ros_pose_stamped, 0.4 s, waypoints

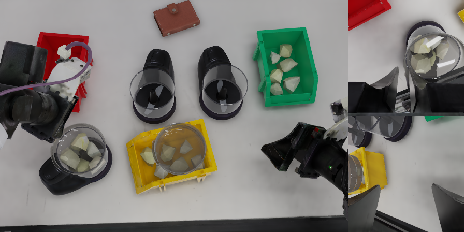R 218 -212 105, 70 44 -56, 6 -82 -56, 85. L 254 249 143, 30 -15 -94, -51 -86 -3, 18. Camera -1 13 868, 36 0 -93, -1 -100 0
right_pose: {position: {x: 0.2177, y: -0.2123, z: 0.1051}, orientation: {x: -0.880, y: 0.086, z: -0.370, w: 0.284}}
right_gripper: {position: 0.0850}
left_pose: {position: {x: 0.2541, y: 0.2494, z: 0.1425}, orientation: {x: 0.949, y: -0.266, z: 0.167, w: 0.030}}
left_gripper: {position: 0.0177}

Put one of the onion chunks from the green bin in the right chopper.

right_pose: {position: {x: 0.2178, y: -0.2122, z: 0.1053}, orientation: {x: -0.880, y: 0.086, z: -0.371, w: 0.285}}
left_pose: {position: {x: 0.2518, y: 0.2502, z: 0.1564}, orientation: {x: 0.944, y: -0.266, z: 0.192, w: 0.026}}
left_gripper: {position: 0.0178}
